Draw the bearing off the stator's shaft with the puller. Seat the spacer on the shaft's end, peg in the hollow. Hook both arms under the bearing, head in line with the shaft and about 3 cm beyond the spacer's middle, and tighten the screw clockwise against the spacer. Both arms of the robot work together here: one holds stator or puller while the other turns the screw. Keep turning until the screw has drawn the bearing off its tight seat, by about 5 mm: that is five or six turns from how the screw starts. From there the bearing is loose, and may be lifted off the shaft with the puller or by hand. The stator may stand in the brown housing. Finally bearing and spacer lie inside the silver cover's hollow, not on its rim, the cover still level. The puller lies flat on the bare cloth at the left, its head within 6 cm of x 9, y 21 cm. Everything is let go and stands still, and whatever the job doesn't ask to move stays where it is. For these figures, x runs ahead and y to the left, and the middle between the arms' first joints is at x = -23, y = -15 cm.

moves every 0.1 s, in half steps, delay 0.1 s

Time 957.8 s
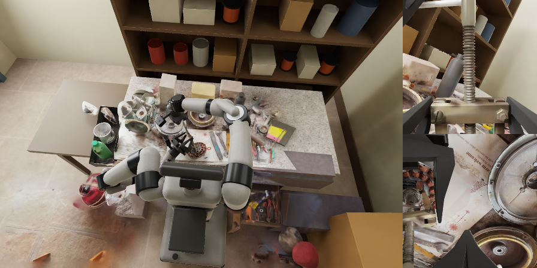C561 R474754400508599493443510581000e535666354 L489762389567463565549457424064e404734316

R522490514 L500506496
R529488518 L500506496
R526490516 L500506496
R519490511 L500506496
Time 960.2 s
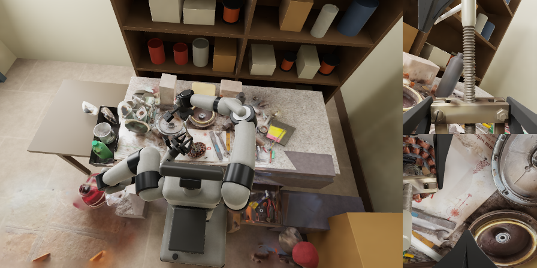C561 R483752405508599493443511581000e540665353 L488762388567464565549456425064e403733316

L500496500
L500496500
L500494500
L500496500
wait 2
R523496497
R546490498
R558480481
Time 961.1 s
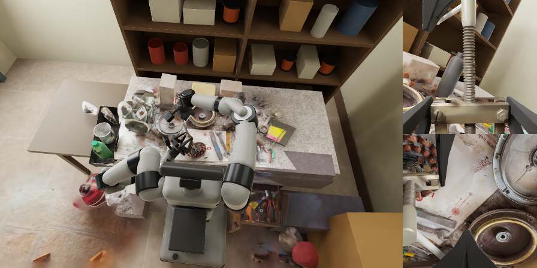C561 R484751405508599493442510581000e542664352 L488762388568464564549456425064e403733316

R560476464
R544476462
R526480453
R511480439
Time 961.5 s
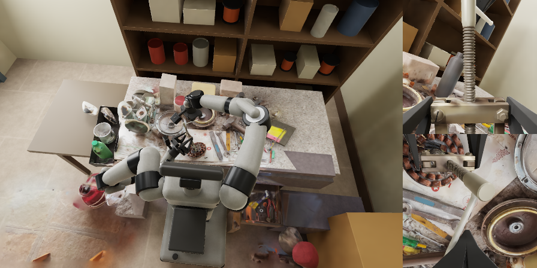C561 R493746398507600494441510581000e550658346 L488762388568464564549456424064e403733316

R504484439
R483494447
R466500449
R460504450
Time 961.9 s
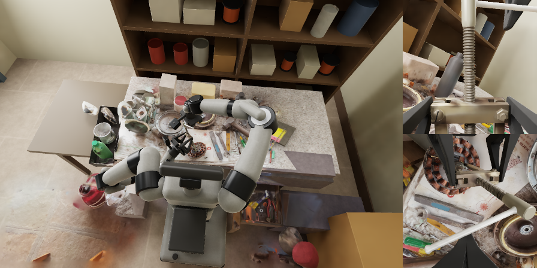C561 R492742388508600494443509582000e552653342 L488761388568464564549456424064e403733316

R445512464
R435518484
R435518488
R443526510
